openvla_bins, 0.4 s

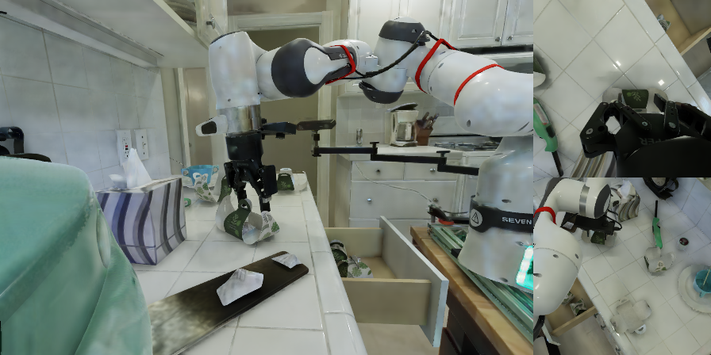R -28 66 571, 13 96 26, 68 11 -73, 73. Camera 450, -2 -98 -21

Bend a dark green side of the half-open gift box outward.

129 127 129 124 127 132 109
